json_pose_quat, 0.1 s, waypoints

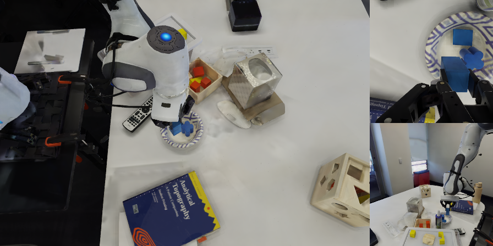R 480 -60 120, -1 -1 -100, 86 50 -1, 30. Camera 493 -391 783, 3 44 -90, 100 -8 -1
{"arm": {"position": [0.480, -0.060, 0.120], "rotation": [0.001, -0.498, -0.867, 0.006], "gripper": 0.030}}

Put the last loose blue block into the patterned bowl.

{"arm": {"position": [0.487, -0.058, 0.116], "rotation": [0.005, -0.499, -0.867, 0.000], "gripper": 0.001}}
